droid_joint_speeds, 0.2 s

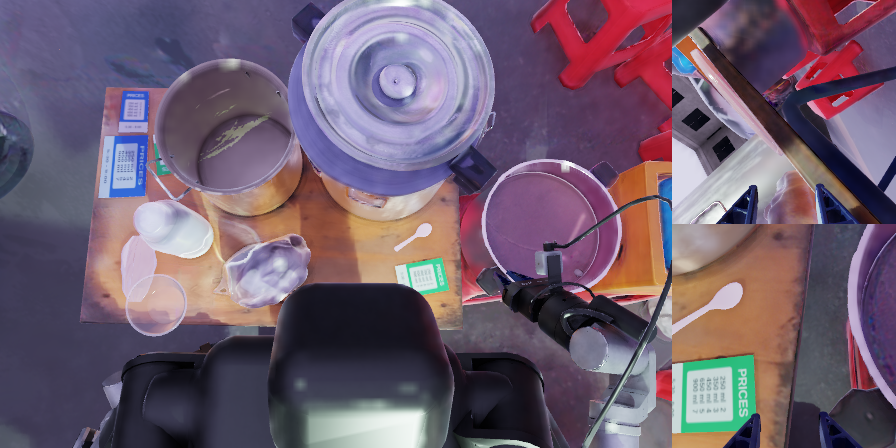R joints 45 -39 -33 -132 -81 61 -108, 200 -360 162, 55 30 -78, 14 -95 -28, 31. L joints 25 34 -15 -54 136 80 14, 43 201 9, 37 -87 -32, 44 46 -77, 31. Camera 126 -6 1151, 18 0 -98, 0 -100 0

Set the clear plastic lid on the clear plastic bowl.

[0.00, 0.00, 0.00, 0.00, 0.00, 0.00, 0.00, 0.69, -0.60, -0.17, -0.46, 0.71, 0.10, 0.40, -0.84, 0.69]
